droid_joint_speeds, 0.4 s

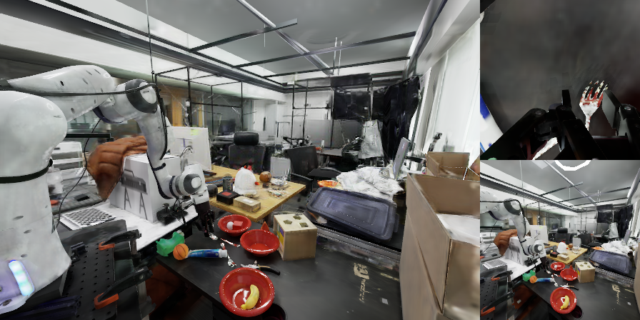R joints 47 65 -19 -102 2 162 96, 539 233 31, 10 -23 -97, 88 48 -2, 38. Camera 169 -563 574, 56 80 -20, 82 -57 0

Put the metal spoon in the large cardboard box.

[0.00, 0.00, 0.00, 0.00, 0.00, 0.00, 0.00, 0.58]
